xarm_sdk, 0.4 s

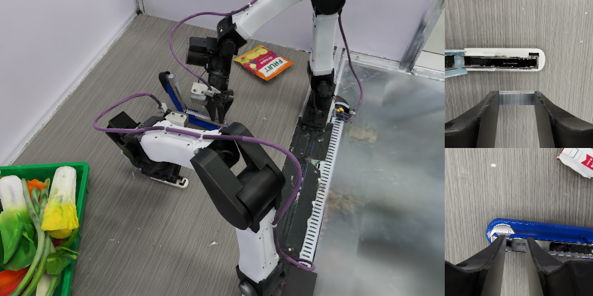R 266 -115 46, -6 61 -79, 100 -1 -8, 21. L 304 120 82, 1 -57 -82, -100 -2 0, 33. Camera 4 561 868, 20 -57 -80, -94 -34 0
right.set_servo_cartesian([265.6, -115.3, 46.1, -173.9, -37.5, 85.7])
right.set_gripper_position(204)
left.set_servo_cartesian([303.9, 119.9, 81.8, -180.0, -34.6, -88.9])
left.set_gripper_position(327)

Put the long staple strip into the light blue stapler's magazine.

right.set_servo_cartesian([272.1, -113.2, 77.3, -180.1, -40.1, 89.3])
right.set_gripper_position(199)
left.set_gripper_position(286)
